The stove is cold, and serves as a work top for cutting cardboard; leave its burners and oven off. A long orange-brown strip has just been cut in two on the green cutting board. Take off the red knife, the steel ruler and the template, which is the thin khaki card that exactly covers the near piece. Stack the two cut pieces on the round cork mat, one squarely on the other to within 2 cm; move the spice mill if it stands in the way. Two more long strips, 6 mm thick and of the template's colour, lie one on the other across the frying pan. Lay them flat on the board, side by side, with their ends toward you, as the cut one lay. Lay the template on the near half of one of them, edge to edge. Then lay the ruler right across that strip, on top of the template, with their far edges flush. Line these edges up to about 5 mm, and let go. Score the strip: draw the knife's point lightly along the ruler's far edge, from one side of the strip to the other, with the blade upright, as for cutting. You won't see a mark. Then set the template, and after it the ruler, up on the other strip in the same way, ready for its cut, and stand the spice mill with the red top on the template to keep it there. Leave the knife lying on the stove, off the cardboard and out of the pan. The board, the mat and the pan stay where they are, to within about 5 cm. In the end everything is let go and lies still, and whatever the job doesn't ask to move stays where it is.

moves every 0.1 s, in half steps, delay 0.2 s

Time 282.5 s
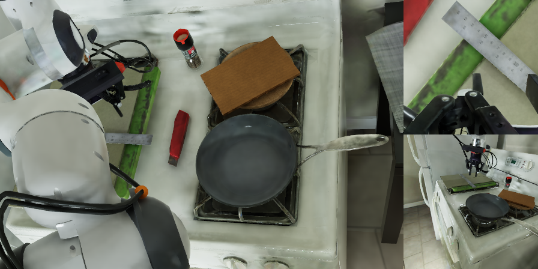C557 R384699380502599487416494446046e427621278

R461508492510448503500
R462506490509448502500
R462504490509446502500
R462504490509446502500
R463504491509448502500
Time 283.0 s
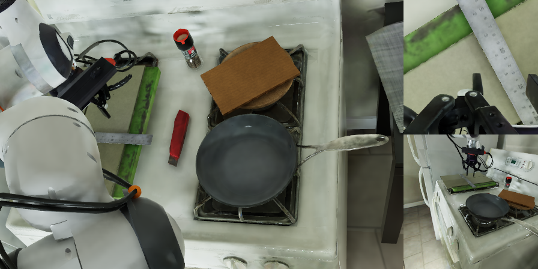C557 R375701380502600493442496419046e426620277

R466504491509454502500
R473504492506462502500
R478502493506468502500
R482502494506472502500
R484502495506474502500
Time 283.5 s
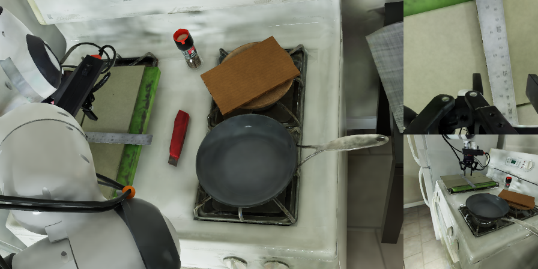C557 R369702380501600497463498407046e426620277

R485500493504476501500
R487500494504478501500
R487500494504480501500
R491498495504486501500
R497498495503492500500
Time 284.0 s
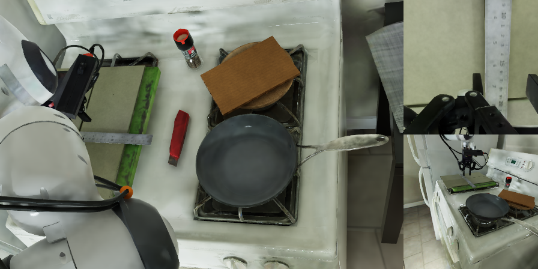C557 R365703380500600500478499402046e425620276

R501498496
R501498496
R501498496
R501498496
R501498496
R502498497
